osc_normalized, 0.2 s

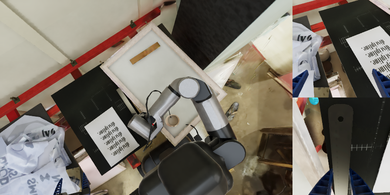R 316 9 59, 21 0 -98, 1 100 0, 26. L 248 418 224, 76 -30 -57, -38 -93 -1, 102. Camera 251 -8 1088, 13 -9 -99, -58 -82 0

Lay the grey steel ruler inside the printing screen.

[0.055, -0.129, 0.038, -0.006, -0.011, -0.056, 1.00, 0.000, 0.000, 0.000, 0.000, 0.000, 0.000, -1.00]
